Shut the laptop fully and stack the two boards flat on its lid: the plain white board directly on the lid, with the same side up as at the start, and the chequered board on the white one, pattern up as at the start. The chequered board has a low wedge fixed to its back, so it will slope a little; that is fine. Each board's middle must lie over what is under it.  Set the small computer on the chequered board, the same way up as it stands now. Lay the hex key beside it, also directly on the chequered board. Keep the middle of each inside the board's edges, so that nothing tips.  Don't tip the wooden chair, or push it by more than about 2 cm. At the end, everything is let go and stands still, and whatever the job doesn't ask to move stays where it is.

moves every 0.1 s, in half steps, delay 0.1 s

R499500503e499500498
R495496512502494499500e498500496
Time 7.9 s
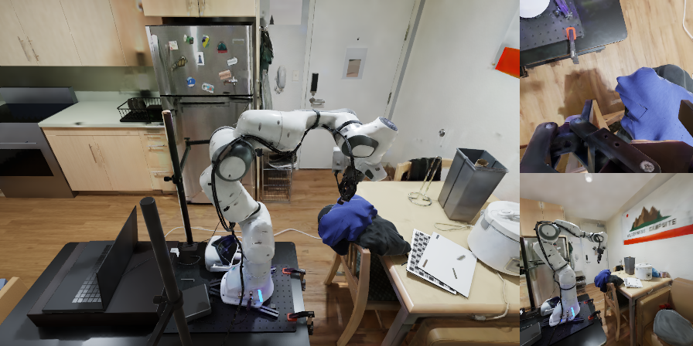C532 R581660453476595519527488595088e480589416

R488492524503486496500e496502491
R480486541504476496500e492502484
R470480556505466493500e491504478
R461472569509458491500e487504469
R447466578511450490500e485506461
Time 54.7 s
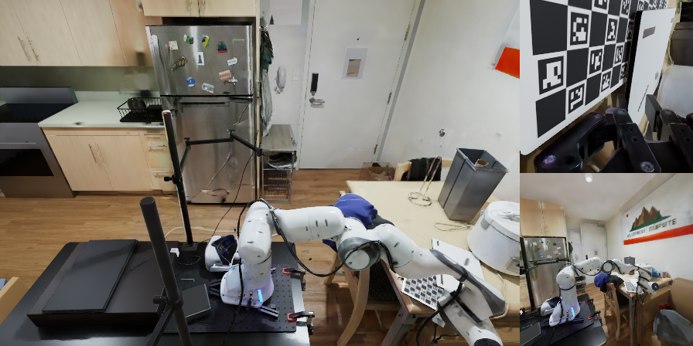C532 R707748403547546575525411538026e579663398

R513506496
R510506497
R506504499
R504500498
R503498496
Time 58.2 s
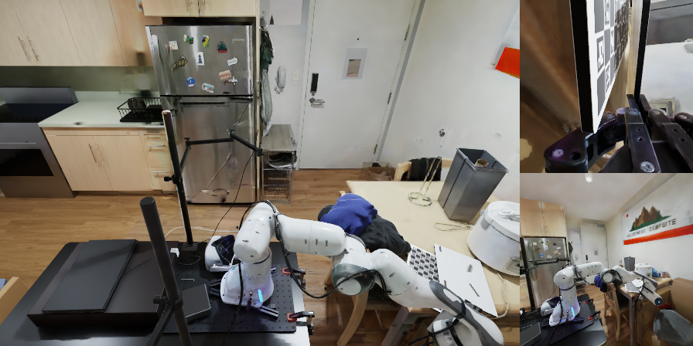C532 R707748394557517580520402506007e575677387

R479502477507500492493
R480502479507500492493
R482502482505498493493
R485502483505498493493
R486500485505498493493
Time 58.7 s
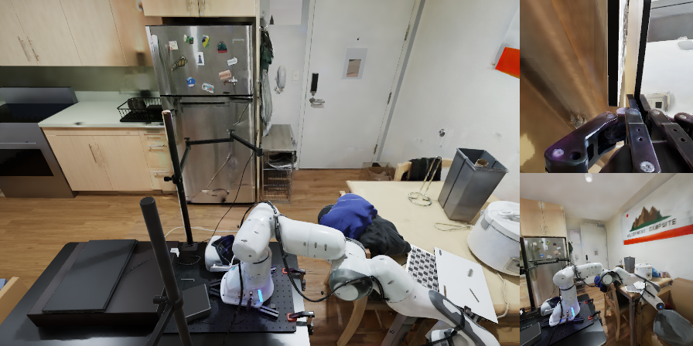C532 R704749390558513580519402503007e574679384

R486502485505498493493
R486502485505500493493
R490500489504500494521
R493500495502498495521
R496498500502498495519
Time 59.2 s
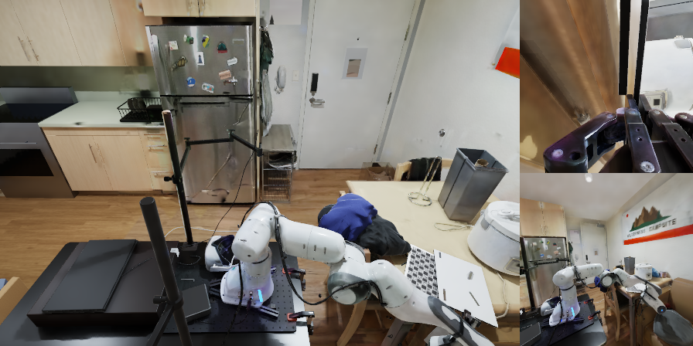C532 R702750387559511580518402501017e573680383

R496496502502498495511
R496496504
R496496504
R495498503
hold
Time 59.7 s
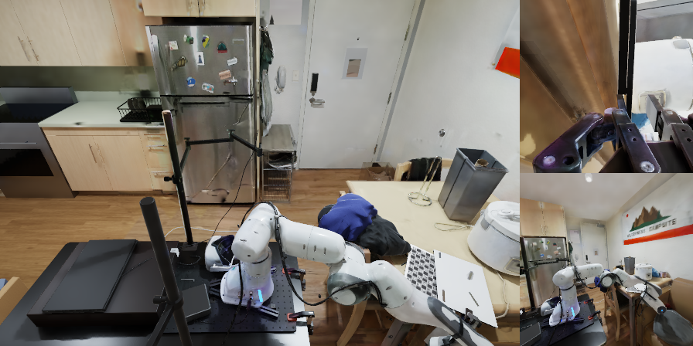C532 R702750387558510581516401500028e573681382

hold
hold
hold
hold
hold
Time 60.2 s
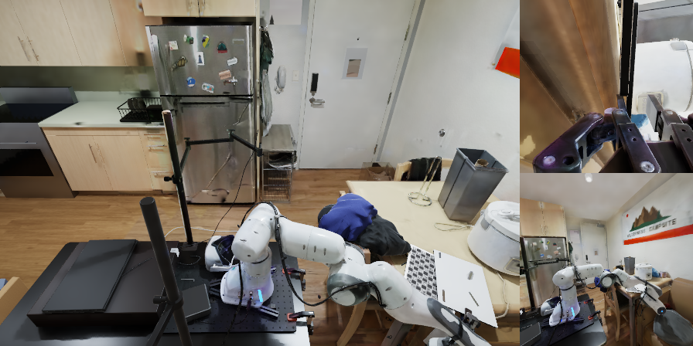C532 R702750387558509581515401500028e573682382

R506502508
R513504516499498498500
R516506523
R520508526501498497500
R515508521501498497494
R513506512500500500494
R509504504
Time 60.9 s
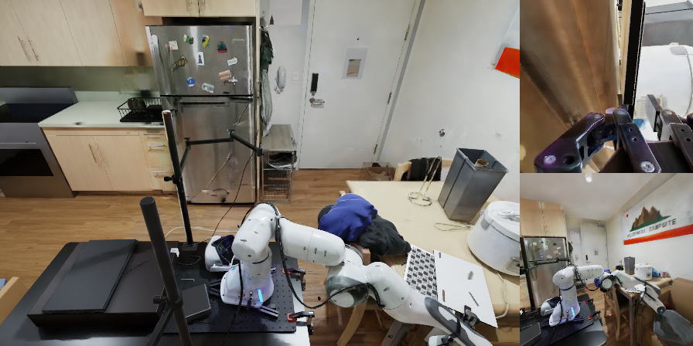C532 R703750391557508582512401501022e572685383

R507502501
R507500501
R507502501
R507502501
R505504502
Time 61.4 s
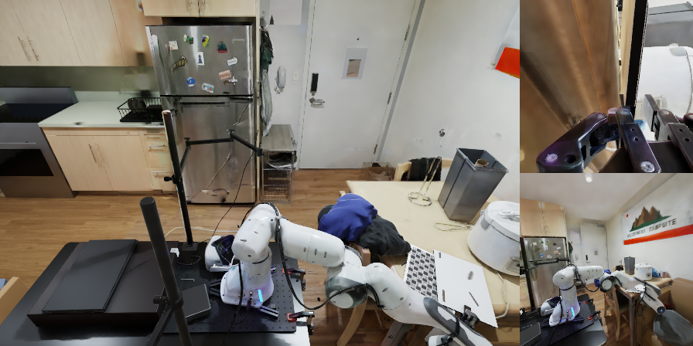C532 R704750391557507582512401501022e572687384

R504504500
R504504500
R503500501502502499478
R501498502504500498478
R500496500505500497481
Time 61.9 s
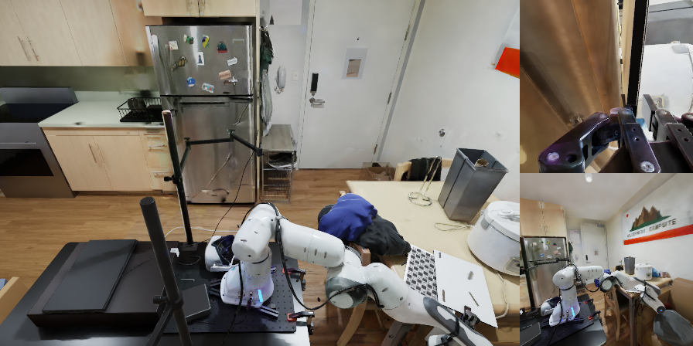C532 R704751391558507581513401500008e572688384

R499494498506500495490
R496496497504500496493
R496494496504500496493
R493480495503498492493
R487468493499498489493e506458490
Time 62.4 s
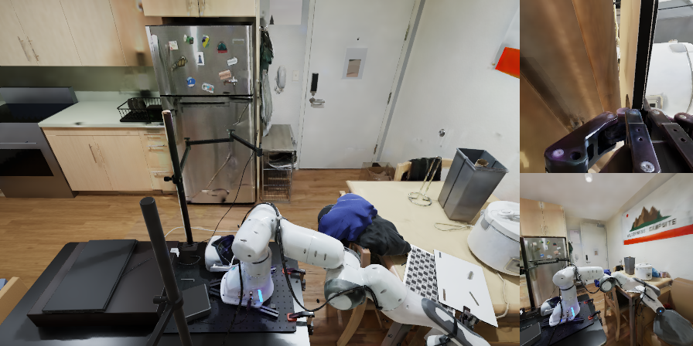C532 R705751391558506581513401498007e572688384

R482448496498498483493
R476426501496496479493
R468400521497496481493
R463378539498494483493
R458356564501492488493
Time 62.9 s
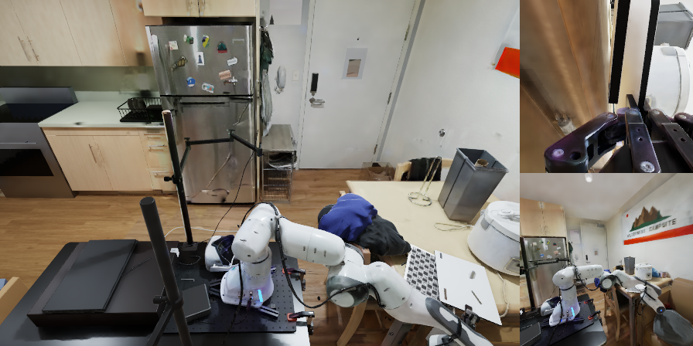C532 R704743391558503581504400501007e573679384

R452344587503492492493
R453378575502492495493
R446376583503492496493
R440374586503492496493
R437360592503492496493
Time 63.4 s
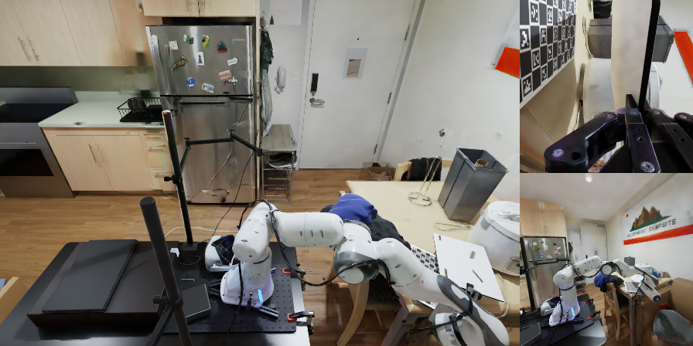C532 R703723402555500583501400500007e575656387

R442388572503494496493
R440380577501494497493
R446416552
R453442535
R461466520
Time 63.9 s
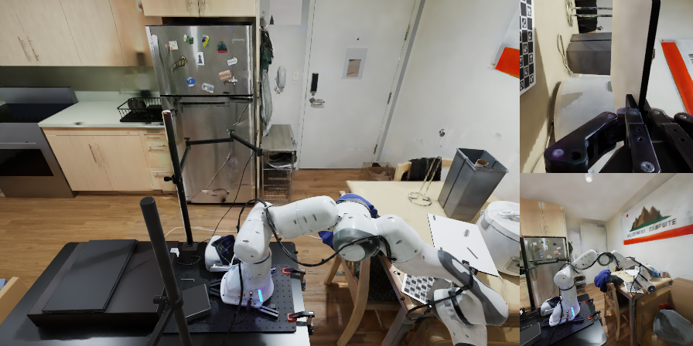C532 R699706414552499585501400498007e572639392

R465480511
R470484508
R475484508
R479488506
R482496505
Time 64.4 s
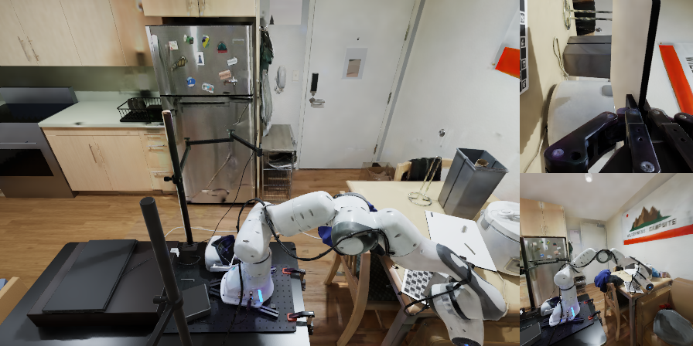C532 R696703415552499585499400499007e571635393

R487504502
R493510499
R499510498
R504506498
R506502499
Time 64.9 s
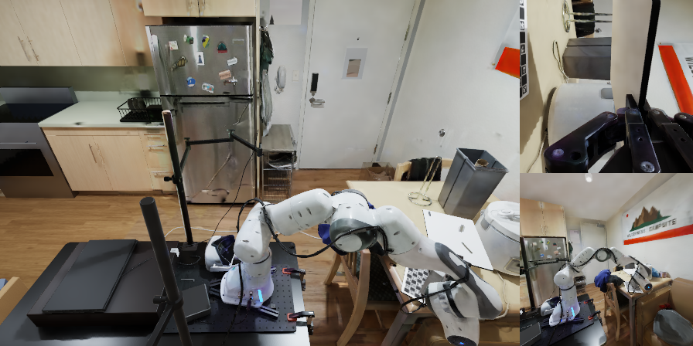C532 R694704415553499585500400499007e569632393

R506500499
R506500499
R506500499
R506500499
R506500499
R505502497
R504504498
R502506499
R502506499
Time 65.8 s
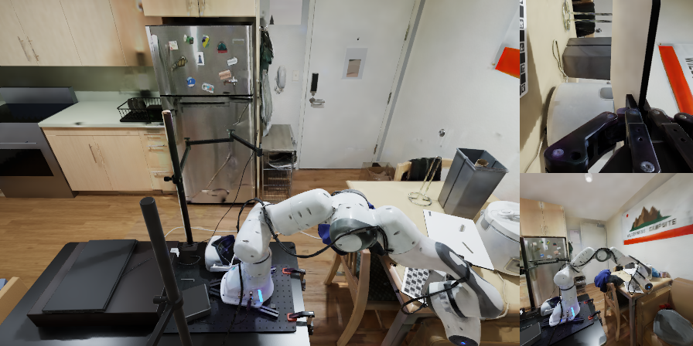C532 R695703415552499585499400499007e569633393

R502504499
hold
hold
hold
hold
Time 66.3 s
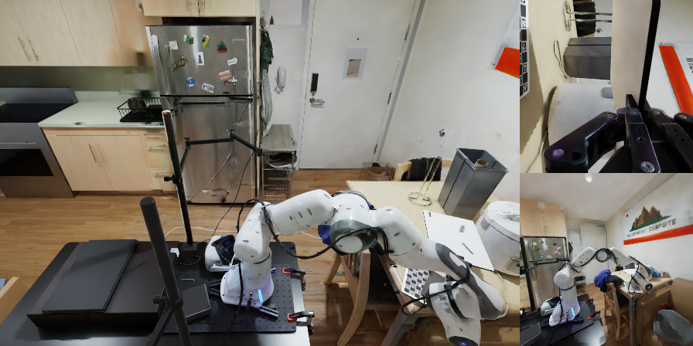C532 R695704415552499585499400499007e570633392

hold
hold
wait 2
R491460527502498499493
R485420555504496498493
R477382579504494498493
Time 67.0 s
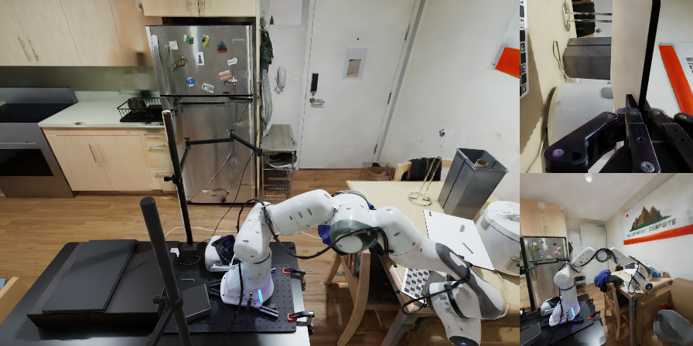C532 R696700418551497586499400498007e568630394

R467358595502494499493
R458352599502496499493
R455354597501498502493
R450368597501500502493
R448380598
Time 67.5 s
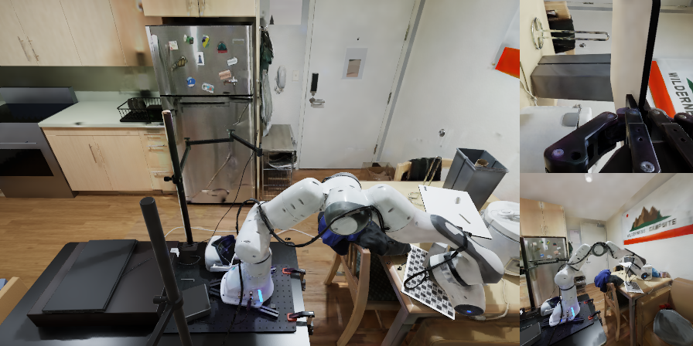C532 R693675434545494589497400495007e562619400

R444396607499502503493
R441408615
R444428607502506504493
R446446597502508504493
R448458584502508504493
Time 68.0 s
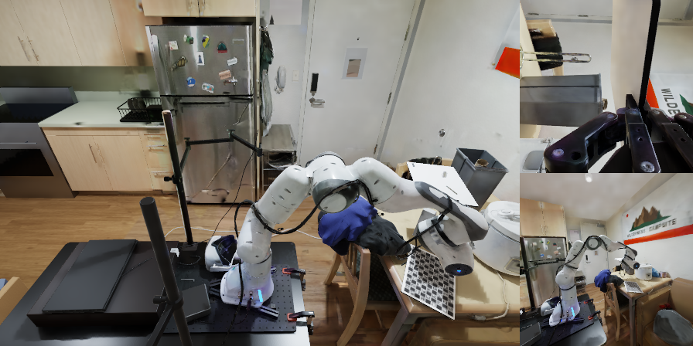C532 R685659456542495591497400496007e553607408

R457472557502510504493
R460472554501510502493
R460468558501510502493
R458462568500508500493
R463468559500508500493
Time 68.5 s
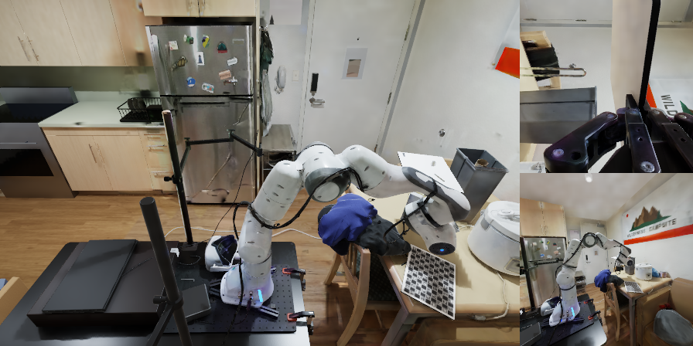C532 R680654469542495591499400495007e546601412

R462466562499508498493
R460466563500510500493
R458464568502510499493
R463470555501508497493
R462468557499508498493
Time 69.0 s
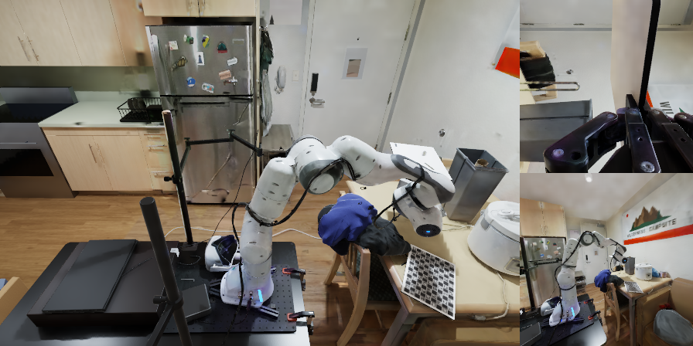C532 R674648483541495591499400495007e541597416

R462468557498508496493
R459464565499508498493
R464470554499508498493
R462470557499508498493
R462468557499508498493
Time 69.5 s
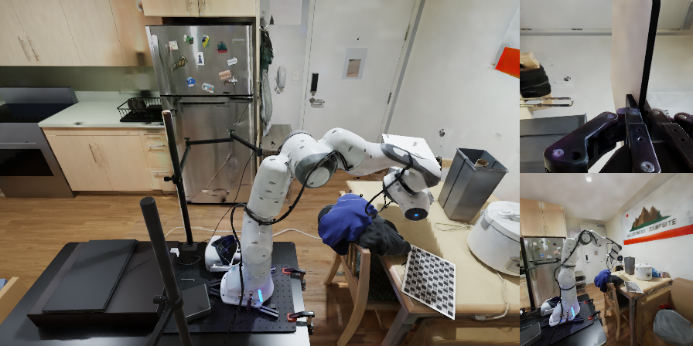C532 R669642496541495591499400495007e536595420

R459466565499508498493
R465470551498508496493
R463470555498508496493
R463468556498508496493
R461466564501508497493
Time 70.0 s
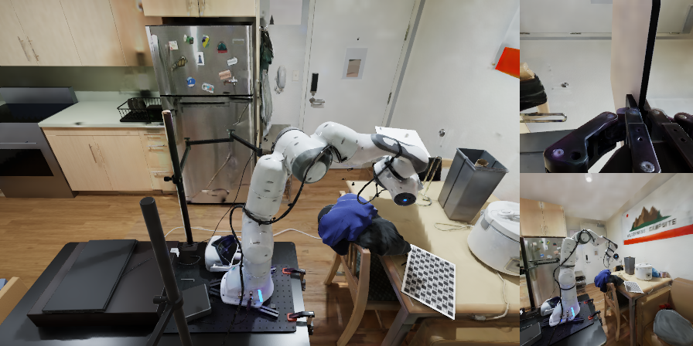C532 R664637509541495591500400495007e532593423

R467472550500508496493
R469470554498508496493
R470468556498508496493
R470462564498508496493
R475466553500508496493
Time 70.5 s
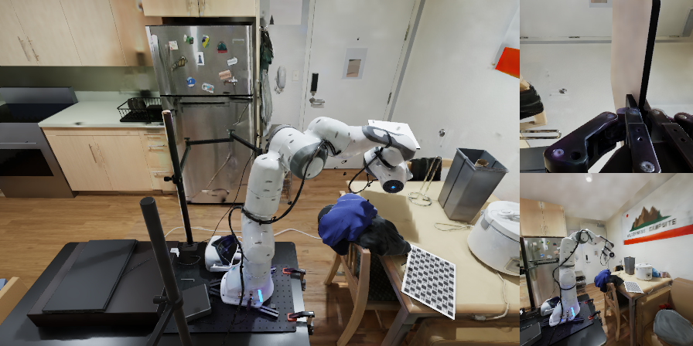C532 R658632523541495591500400495007e529592425

R471464555500508496493
R470464556500506496493
R466462562500506496493
R472468547498506496493
R463468543498506496493
